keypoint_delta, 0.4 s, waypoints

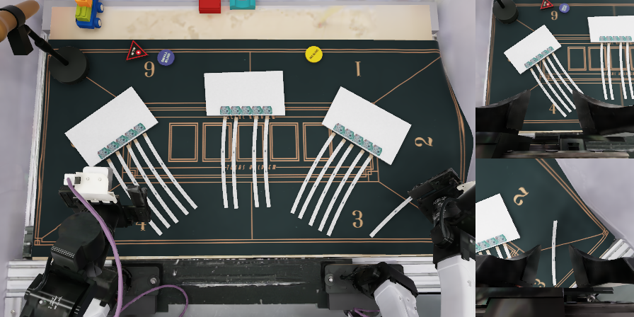R 481 741 -3, 50 76 41, 63 1 -77, 65. L -249 662 11, 1 62 79, 100 -1 0, 93. Camera 813, 1 99 12, 100 -1 0

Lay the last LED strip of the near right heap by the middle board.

R500516504520490493495492519 L501499501503502498494502499
